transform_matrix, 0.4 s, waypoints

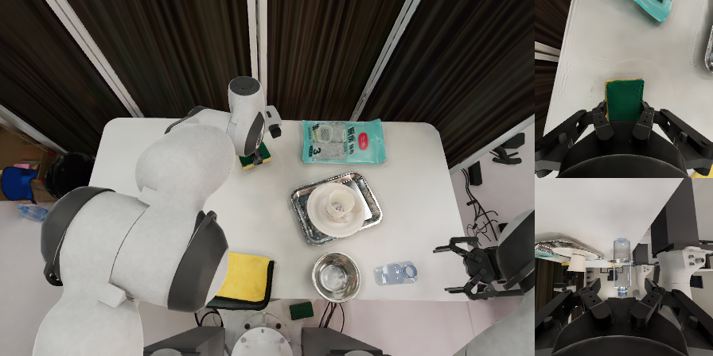R 265 -447 135, -9 94 -34, -100 -10 0, 85. L 637 42 42, -1 -2 -100, -93 -38 1, 59. Camera 189 -5 896, 39 0 -92, 1 -100 1
right matrix: 0.032 -0.995 -0.093 0.265 -0.340 -0.098 0.935 -0.447 -0.940 0.002 -0.341 0.135; gripper: 0.085
left matrix: 0.378 -0.926 -0.007 0.637 -0.926 -0.378 -0.016 0.042 0.012 0.013 -1.000 0.042; gripper: 0.059

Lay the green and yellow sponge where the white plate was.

right matrix: 0.032 -0.995 -0.091 0.265 -0.341 -0.096 0.935 -0.447 -0.940 0.001 -0.342 0.135
left matrix: 0.392 -0.920 0.000 0.646 -0.920 -0.392 0.004 0.041 -0.004 -0.001 -1.000 0.024; gripper: 0.020
